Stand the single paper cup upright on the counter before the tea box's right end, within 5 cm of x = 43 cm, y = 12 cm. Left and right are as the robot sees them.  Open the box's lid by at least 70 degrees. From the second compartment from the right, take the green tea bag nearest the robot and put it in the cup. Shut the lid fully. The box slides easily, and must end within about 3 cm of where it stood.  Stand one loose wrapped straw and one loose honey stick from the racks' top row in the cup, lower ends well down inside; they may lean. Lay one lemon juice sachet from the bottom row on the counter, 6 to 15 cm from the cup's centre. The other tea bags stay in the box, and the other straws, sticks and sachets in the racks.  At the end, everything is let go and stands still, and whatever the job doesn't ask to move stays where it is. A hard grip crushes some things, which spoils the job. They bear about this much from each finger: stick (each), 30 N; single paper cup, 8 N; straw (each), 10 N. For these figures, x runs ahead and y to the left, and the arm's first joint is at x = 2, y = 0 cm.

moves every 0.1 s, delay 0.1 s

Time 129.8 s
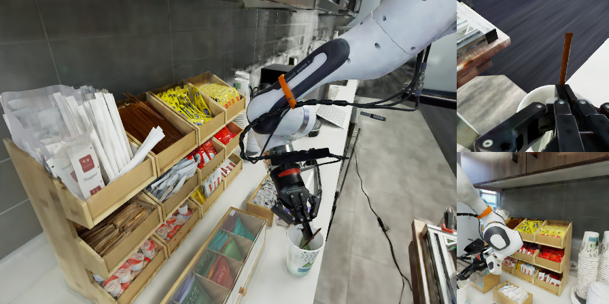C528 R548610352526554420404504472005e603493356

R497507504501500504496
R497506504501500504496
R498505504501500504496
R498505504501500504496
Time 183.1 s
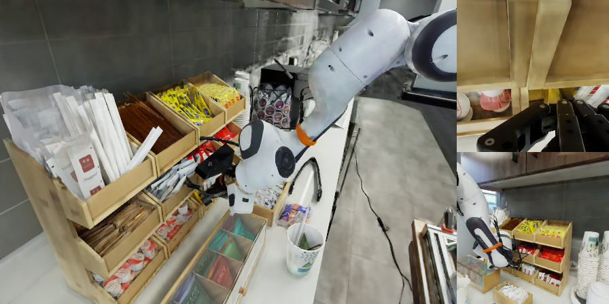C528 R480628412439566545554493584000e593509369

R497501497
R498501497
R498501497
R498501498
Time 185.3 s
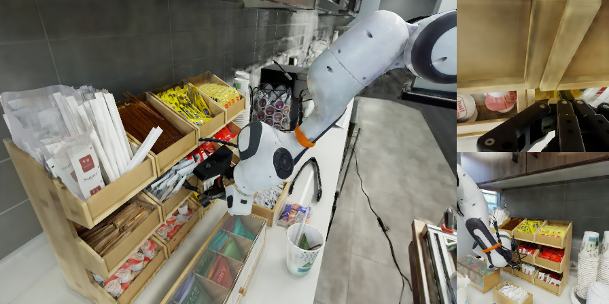C528 R479629411440566545554493584000e592509368

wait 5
R500500499
R499500499
R498500498
R497501498
R497501498
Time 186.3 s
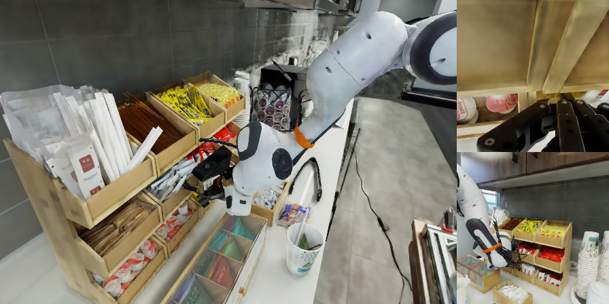C528 R479629411440566545554493584000e592510368

R497501498
R497501498
R497501498
R498500499
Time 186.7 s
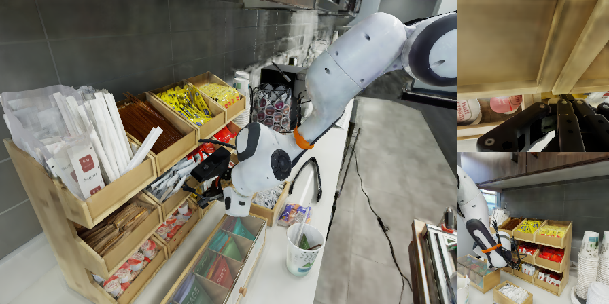C528 R478630410440566544554493584000e591510368

hold
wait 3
R505493497
R511486492
R511486492
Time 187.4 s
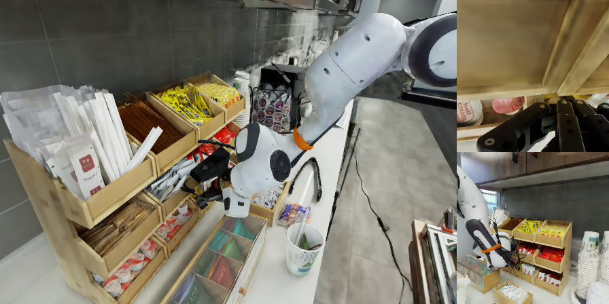C528 R478630410440566545554493584000e591510367

R511487493
R511488496
R511491497
R511492498
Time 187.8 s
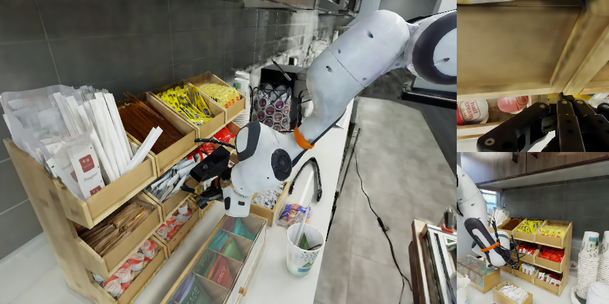C528 R478628409439566544553493584000e592509367

R511493497
R510493498
R507494498
R504496499
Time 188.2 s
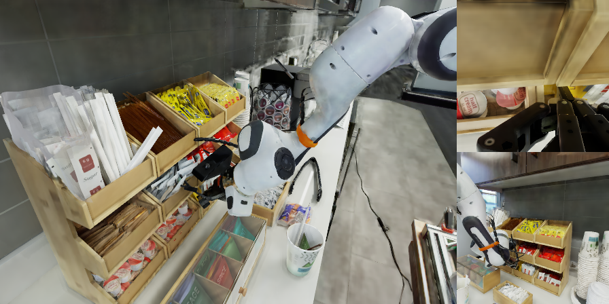C528 R480627408440566545554492584000e593507366

hold
hold
R498502500
R498502500
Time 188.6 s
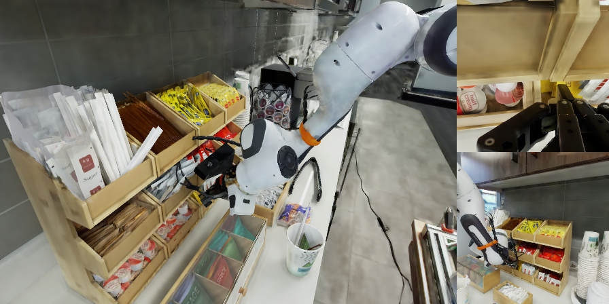C528 R481626408440566545554492584000e594506366

R498502500
R498502500
R498502500
R498502500
